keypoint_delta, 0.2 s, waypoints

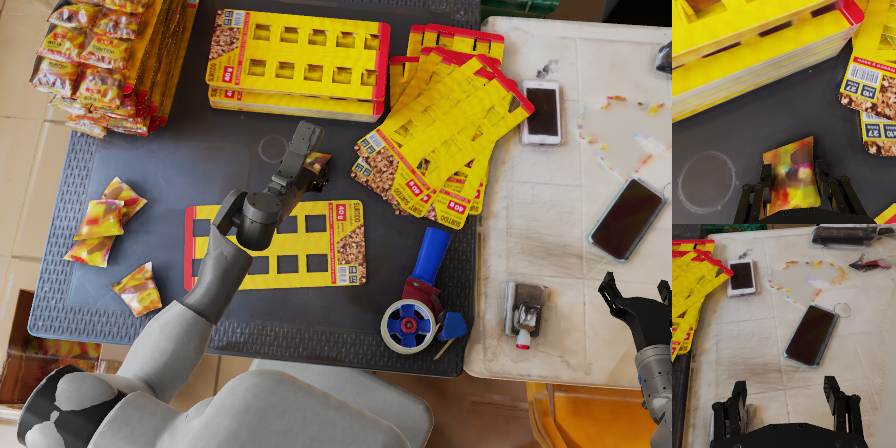R 447 925 162, 15 58 80, 99 -2 -17, 72. L -45 1126 425, 31 70 64, 90 1 -44, 42. Camera 1142, 0 96 26, 100 0 0

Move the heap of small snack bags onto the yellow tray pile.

L500500500495500502505500498
